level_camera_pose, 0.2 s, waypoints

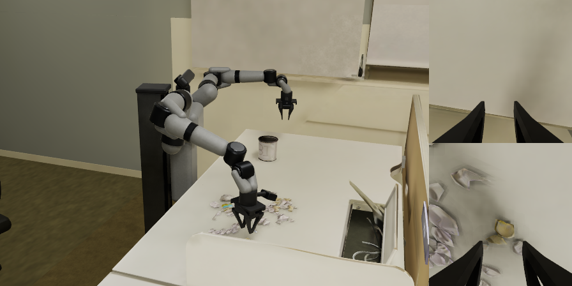R 106 775 1330, -1 100 0, 59 1 -81, 38. L 358 693 2273, 0 100 -1, -99 0 12, 28. Base. Camera 823, 0 34 94, 100 0 0
R526694583499600500559501419038 L589673818500600499401500512028 B500500500

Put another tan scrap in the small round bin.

R527698582499600500559500419039 L589673818500600499401500511028
